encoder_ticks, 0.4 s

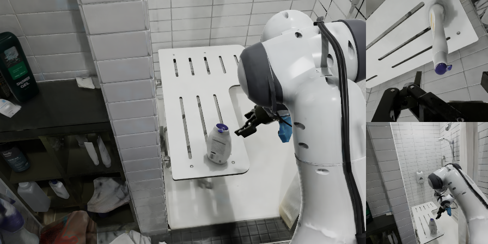R joints 23 39 -26 -121 92 137 -136, 578 43 -40, 28 48 -83, -85 52 1, 87. Camera -152 279 877, 63 -2 -77, -3 -100 0
2309,2491,1758,668,3091,3612,496,87

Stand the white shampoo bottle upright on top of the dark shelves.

2299,2510,1766,688,3103,3606,476,87
